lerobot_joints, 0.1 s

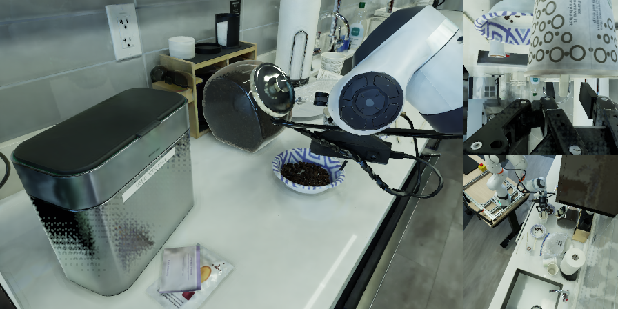R joints 15 3 13 -145 -93 116 145, 523 56 135, 66 -65 -38, 71 71 0, 33. Camera 78 571 401, 75 -38 -54, -45 -89 1
{"j1.pos": 15.4, "j2.pos": 2.9, "j3.pos": 13.0, "j4.pos": -144.9, "j5.pos": -93.0, "j6.pos": 116.2, "j7.pos": 145.2, "grip.pos": 38}

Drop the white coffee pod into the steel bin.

{"j1.pos": 15.8, "j2.pos": 0.7, "j3.pos": 13.8, "j4.pos": -145.9, "j5.pos": -91.2, "j6.pos": 116.2, "j7.pos": 143.9, "grip.pos": 38}
